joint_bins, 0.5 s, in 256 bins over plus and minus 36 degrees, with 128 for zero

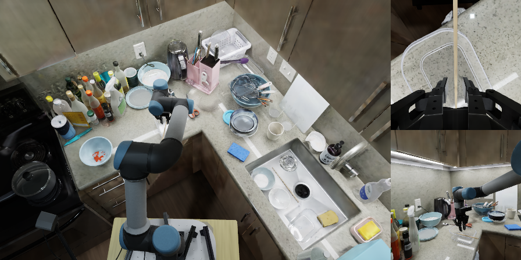R joints -186 -55 77 -103 -91 177, 674 58 88, -17 1 -99, 6 100 0, 23. Camera -182 -126 1450, 51 0 -86, 0 -100 0

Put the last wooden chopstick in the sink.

128 130 137 117 128 128 71
